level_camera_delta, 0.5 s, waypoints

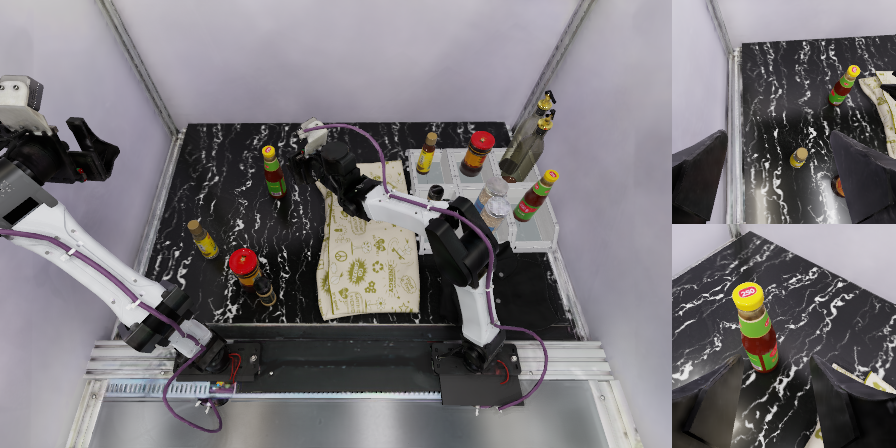R -105 743 637, -65 18 74, 76 1 66, 57. L -425 476 440, 9 30 95, 100 -1 -9, 86. Camera 951, -1 86 51, 100 1 0

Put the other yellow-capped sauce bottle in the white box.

R460518509498492497499
